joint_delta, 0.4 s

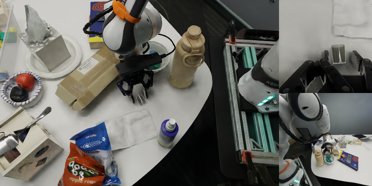R joints -26 32 20 -132 28 139 30, 418 62 19, -26 51 -82, 89 46 0, 48. Camera 385 403 727, 4 -46 -89, -99 -10 0

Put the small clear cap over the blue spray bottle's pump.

R498498500499499498500456
